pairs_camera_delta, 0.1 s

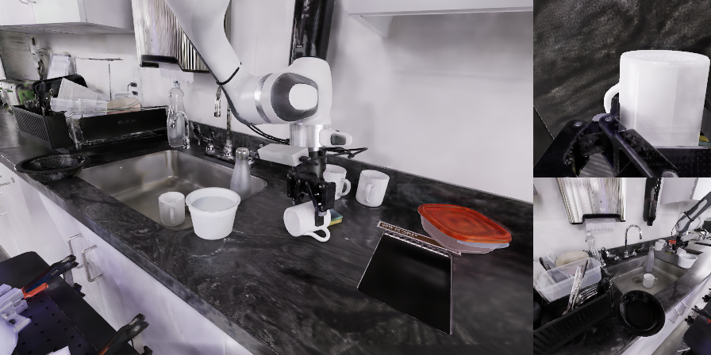R 98 96 611, 3 98 21, -52 -17 84, 70. Camera 490, 8 -92 -38

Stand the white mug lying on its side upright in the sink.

position x=-14 y=-27 z=-20 rotation rx=-0.2 ry=-0.5 rz=-0.4 grip=-40
